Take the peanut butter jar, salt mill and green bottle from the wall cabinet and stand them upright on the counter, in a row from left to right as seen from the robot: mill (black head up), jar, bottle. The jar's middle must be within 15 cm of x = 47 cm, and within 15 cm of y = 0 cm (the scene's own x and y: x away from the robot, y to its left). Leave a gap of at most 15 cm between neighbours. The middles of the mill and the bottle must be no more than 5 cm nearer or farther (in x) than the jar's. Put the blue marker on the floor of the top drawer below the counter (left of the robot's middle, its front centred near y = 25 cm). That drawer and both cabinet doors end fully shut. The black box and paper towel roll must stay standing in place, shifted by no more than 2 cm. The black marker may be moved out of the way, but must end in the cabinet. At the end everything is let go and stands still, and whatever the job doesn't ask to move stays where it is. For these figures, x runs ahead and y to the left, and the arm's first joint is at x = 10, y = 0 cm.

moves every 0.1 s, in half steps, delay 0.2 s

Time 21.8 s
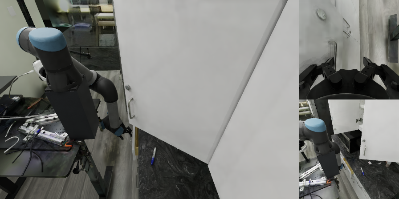C540 R447798468543584466410544495085

R466498498494502502500
R471498499
R473498498497502502500
R471498499497502502500
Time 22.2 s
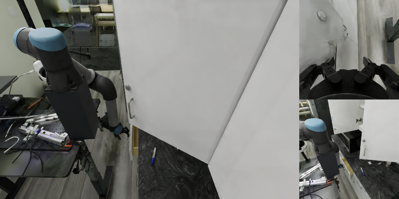C540 R441798468542583463410544495085

R467498500
R465500501497500502500
R467498500497502502500
R467498500
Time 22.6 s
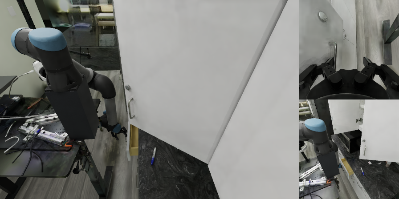C540 R435798467541582461410543495085

R467498500497502502500
R471500502
R471500502
R469498500497500502500
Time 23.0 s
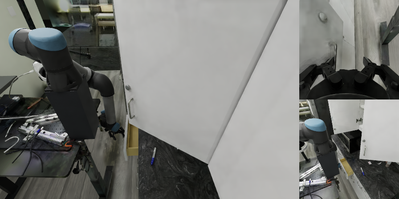C540 R429798466541582459410542495085

R465498501
R468498501
R471498502499502503500
R482498502
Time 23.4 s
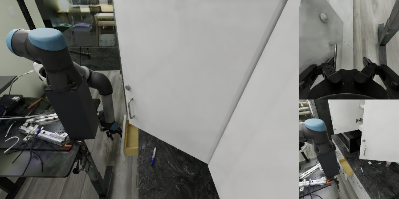C540 R424798466540581457409542494085

R485498502
R486500504
R482498502
R482498502
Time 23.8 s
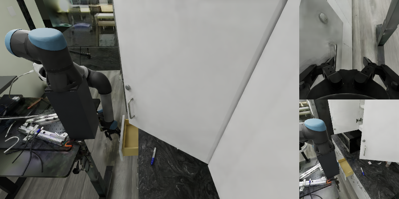C540 R421798466539581457409541495085

R485492507
R489488512
R489478516499500503500
R487474517500500504500
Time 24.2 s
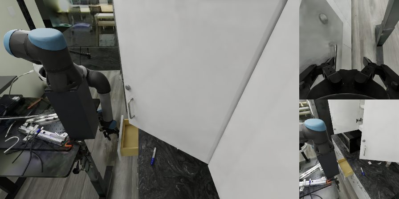C540 R418797466539581457409541495085

R486470518500500507500
R488474519502500506500
R493482516
R497492511
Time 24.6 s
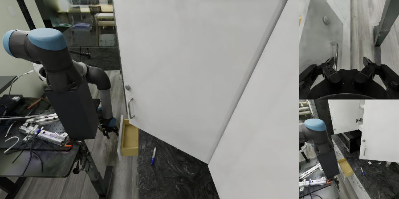C540 R416794467537582457408539494085

R500496507
R500498507
R500498507
R502498506
R500498504
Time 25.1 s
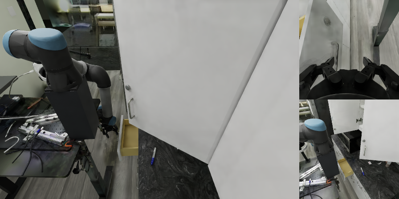C540 R415792468536583457407538494085

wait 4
R499496506497500502500
R494486513489496512500
R484472524479494523500
R476454529471490533500
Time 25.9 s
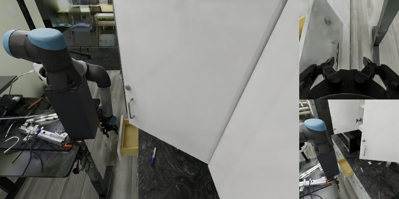C540 R414791469535583456407536494085

R469436534466492536500
R468422532465492538500
R469420529469494536500
R473428521475494532500
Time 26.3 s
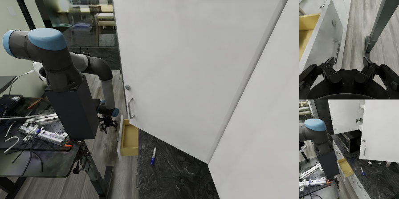C540 R410783475522579443403516484085

R481450512482496521500
R490474504492498510500
R497494499
hold
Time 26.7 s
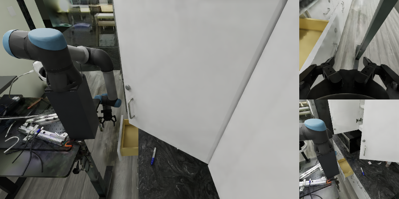C540 R406771478511573432402496481085

hold
hold
R517488501500502504500
R564458504505506511500
R623418503510512520500
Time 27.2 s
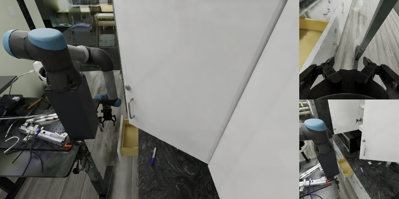C540 R406771478510573432402496481085

R660390492516514521500
R657388475516514518500
R612416472512508511500
R555458482506504506500
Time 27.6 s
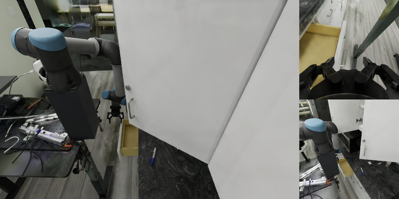C540 R426757478497577436402486487085

R516488495
hold
hold
hold
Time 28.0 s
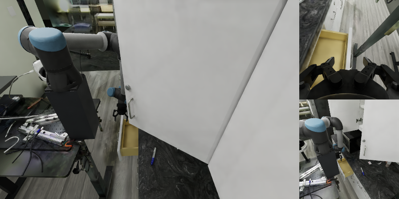C540 R437749475493579440402482489085

R509500499
R536500494504504500500
R573502485509510499500
R613502469513514499500
R642502451514516496500
R663498428515518493500
R674496400515522490500
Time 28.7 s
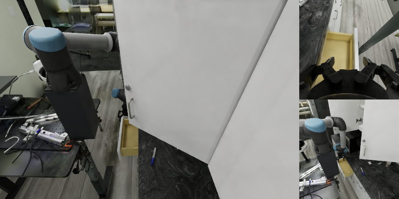C540 R451749471490583445402483494085

R675492373514522489500
R666490351513522487500
R649486335509522487500
R626484329506520487500
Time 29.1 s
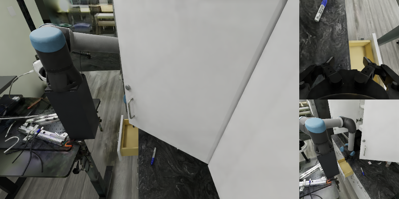C540 R481748453488588454401489505085

R600482333501518487500
R575482349500516488500
R549486379500512493500
R528492421500508496500
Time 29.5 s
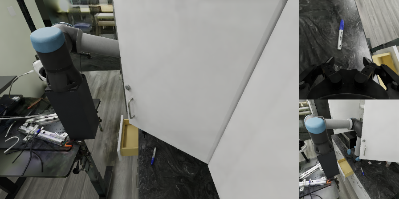C540 R503746423490590459402497517085

R512496466
R504498491
hold
hold
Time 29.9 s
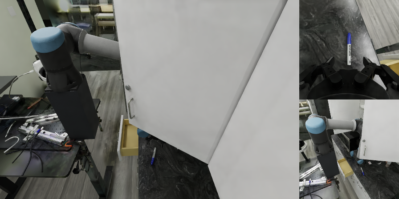C540 R508744410491591459402500522085

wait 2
R497508492500500500464
R495514482500500500464
R493520474500500500466
R489520471500500500483
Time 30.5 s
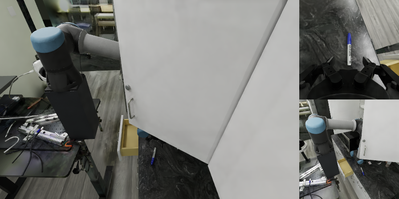C540 R508744409491591459402500522075

R487522472
R488520477
R489524479501502502491
R489526479501502502491
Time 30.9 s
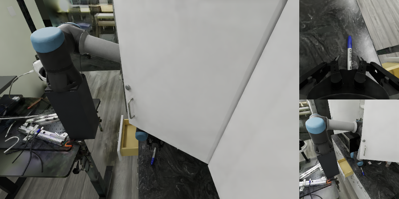C540 R507747405491591459402500522049

R488530481500500500488
R490528488
R491522494
R492518495
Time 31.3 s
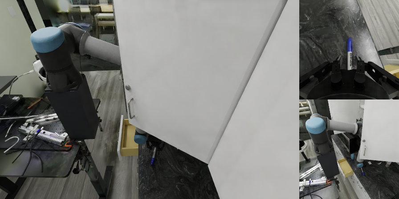C540 R507751401491591459402500522038

R492516495
R491514496499500503464
R492510498499502503464
R490506499501500502466
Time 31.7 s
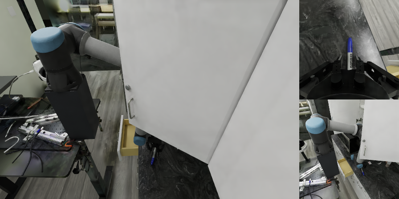C540 R507753400492591459402501522035

R493506500501500502482
R493506500501500502486
R492506503501500502486
R500500500500500500486
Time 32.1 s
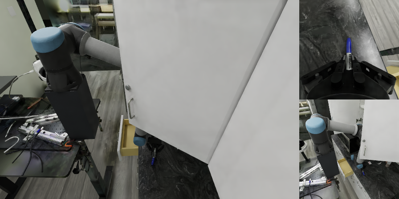C540 R506753399491591459402500522014

R500500500
R498488501
R500494500
R500482500
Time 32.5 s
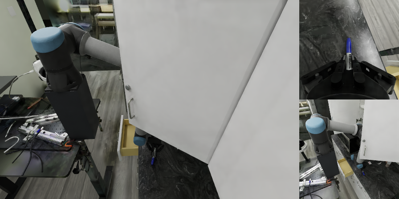C540 R506753399491591459402500522014

R498476501
R498466501
R500466500
R503464501
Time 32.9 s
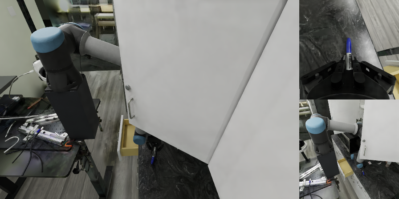C540 R506750399490590459403500522014

R503474501
R503486501
R503496501
R503496501
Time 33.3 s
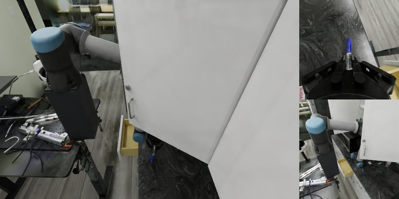C540 R505745400490590459403500522014

R503498501
R503498501
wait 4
R497500514
R486504553500494500490
R467508608502490499490
R441514658503484501490
R406518684503482501490
